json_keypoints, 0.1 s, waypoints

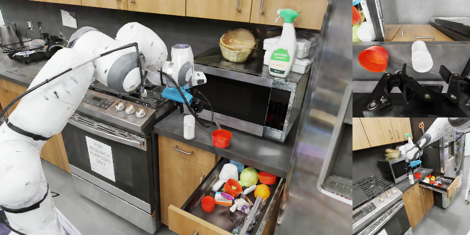R 751 47 127, 22 2 -98, -8 100 0, 78. Camera -156 -636 736, 67 56 -48, 64 -77 0
{"arm": {"points": [724.6, 44.2, 243.8, 754.3, -1.9, 126.5, 746.8, 95.5, 126.9]}}

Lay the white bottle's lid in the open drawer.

{"arm": {"points": [727.0, 45.5, 233.8, 757.6, -0.4, 116.6, 750.1, 97.0, 117.2]}}
